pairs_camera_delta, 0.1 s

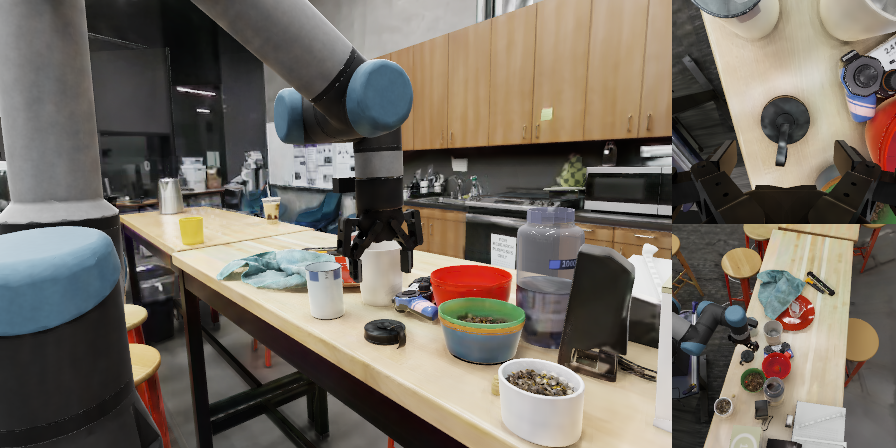R 75 80 661, 5 99 15, 90 -11 41, 85. Camera 291, -5 -99 -15

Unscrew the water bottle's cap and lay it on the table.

done
